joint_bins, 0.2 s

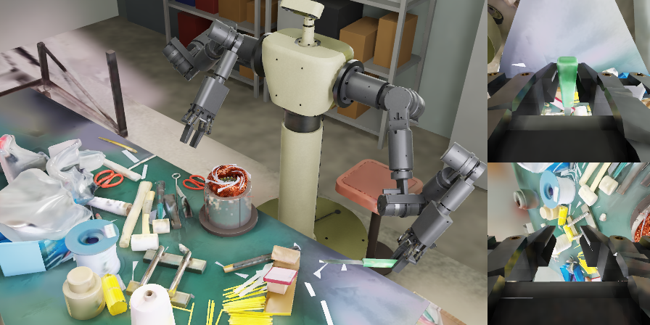R joints -3 105 47 -75 24 114 149, 541 -35 361, 68 4 -73, -73 11 -68, 31. L joints -121 -64 46 -112 -43 139 -117, 370 618 149, 45 -29 -84, 72 68 14, 21. Camera 1495 1055 1265, -61 -55 -56, -67 74 0

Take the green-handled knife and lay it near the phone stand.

128 128 128 128 128 128 128 101 130 132 122 129 125 130 131 0
